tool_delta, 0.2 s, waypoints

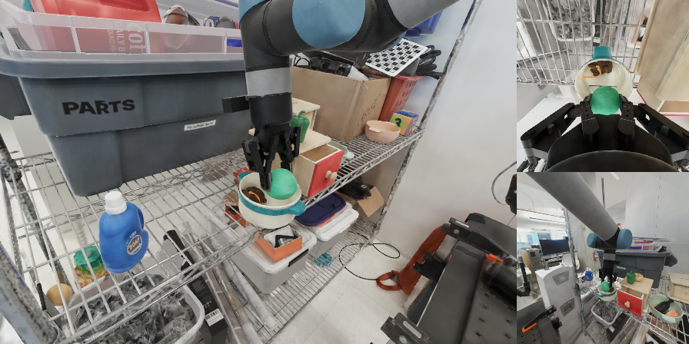R 59 256 411, 19 96 -20, 70 0 71, 49. Camera 345, 5 51 86, 100 -9 0

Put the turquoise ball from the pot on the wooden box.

R499558418508501530460
